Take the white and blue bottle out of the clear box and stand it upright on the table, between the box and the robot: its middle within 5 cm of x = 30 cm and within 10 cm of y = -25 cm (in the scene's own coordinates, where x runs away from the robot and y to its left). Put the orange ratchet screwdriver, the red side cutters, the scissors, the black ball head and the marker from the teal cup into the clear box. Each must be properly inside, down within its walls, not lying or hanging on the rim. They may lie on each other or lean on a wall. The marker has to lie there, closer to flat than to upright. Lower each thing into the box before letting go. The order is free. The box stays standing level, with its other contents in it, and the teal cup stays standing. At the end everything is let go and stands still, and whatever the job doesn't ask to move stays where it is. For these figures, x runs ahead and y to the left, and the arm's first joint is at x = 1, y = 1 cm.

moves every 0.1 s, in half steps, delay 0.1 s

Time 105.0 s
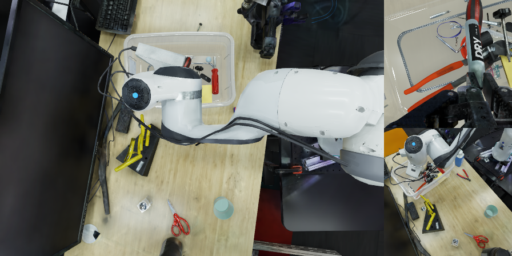C587 R478716302511594532595499470011e576601257

R443614573519488496490
R451604558517490500490
R459586542514492500490
R466572532514492500490
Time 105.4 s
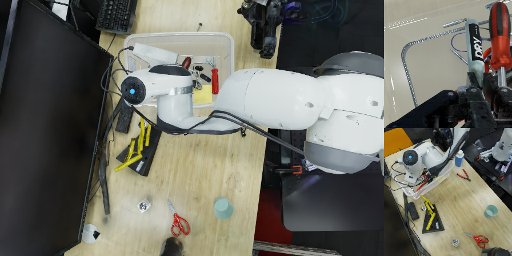C587 R474731309512593534596498472011e568612260

R469552527513492502490
R471540524513494502490
R474530524513494502490
R477524523513494502490
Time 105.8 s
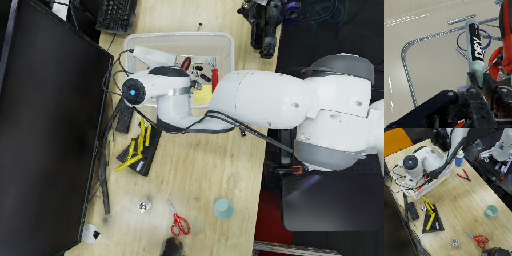C587 R473737310512593535596497473011e565616261

R479524524513494502515
R480524523513494502515
R480524523513494502515
R480524523513494502508
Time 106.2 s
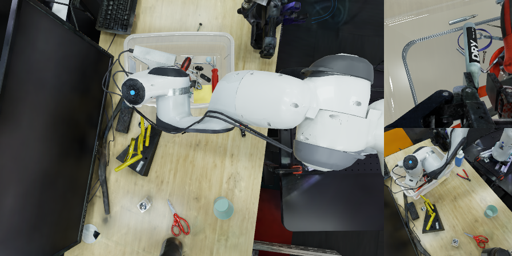C587 R473737310512593535596498473023e565617261

R482522519511496502500
R487518513509500501500
R491508506506502502500
R494500501
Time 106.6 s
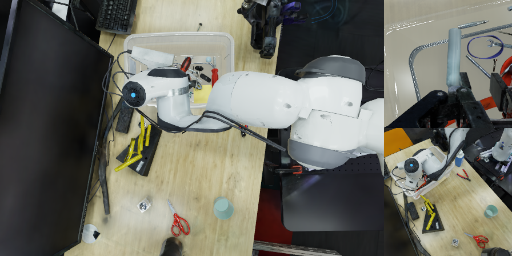C587 R471740313511591539597499476027e563620261

R498494496
R502492497
R504494498
R507496500
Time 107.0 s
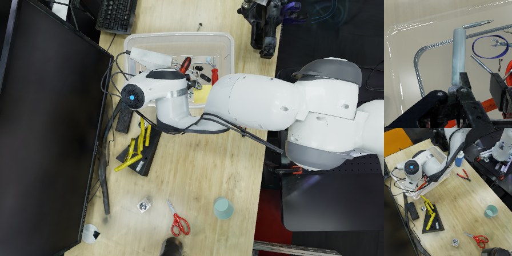C587 R470740313510591541597500475027e562621260

R507496500
R507496497
R507498497
R507498497
R507498497
R507498497
R507498497
R507498497
R507498497
R505496496
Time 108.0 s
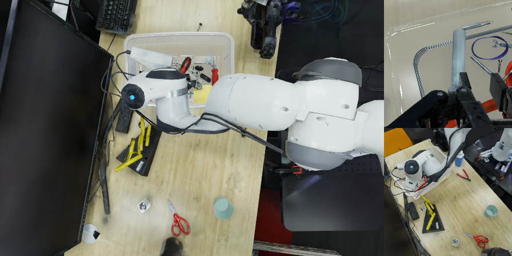C587 R470740313510591541597500475027e563621260

R504498498
R502498497
hold
hold
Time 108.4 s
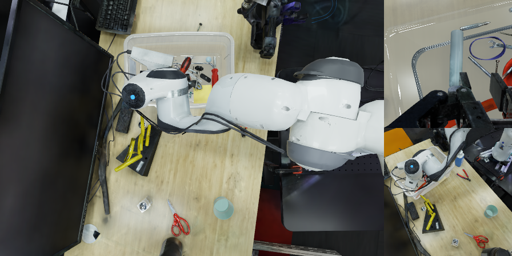C587 R471740313510591541597500475027e563620260

hold
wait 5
R499490502
R499478502
R501446491498498499500
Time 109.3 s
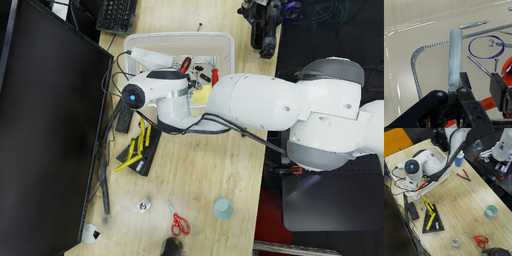C587 R471740313511591541597500475027e563619260

R505418482
R514392447491492496500
R526378419486488495500
R536380391480484494500
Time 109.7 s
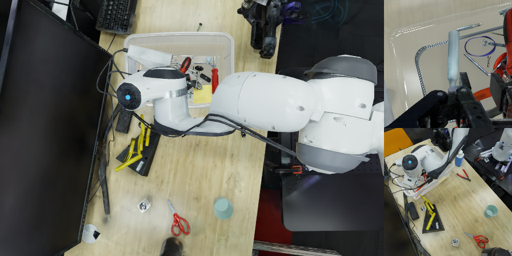C587 R470728309511591540597499475027e567614259

R542386374478482493500
R545412359474480492500
R544434351471480492500
R541466344468478493505
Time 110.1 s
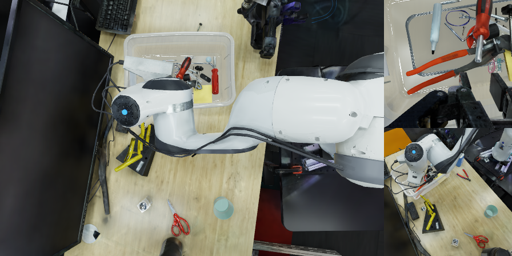C587 R475710291511594533598495482027e576601256

R539488343468478493505
R534506344467478495509
R529514343467478495505
R523516342469478496508
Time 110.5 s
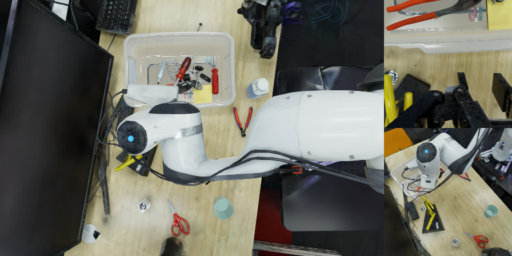C587 R480707267512597521599490493033e582595252

R518516343468478497505
R512516341468478500508
R506514342467478502505
R499514342467478502509
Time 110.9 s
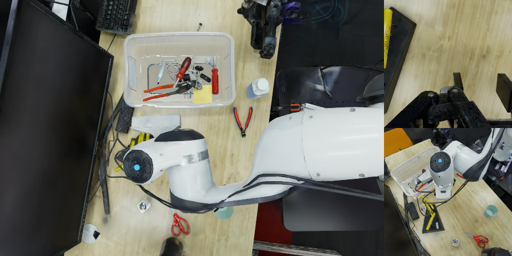C587 R485710239513599508599486506044e583594248

R496514342466478504505
R489520342468478505509
R483528341468478505505
R477546342468480505505
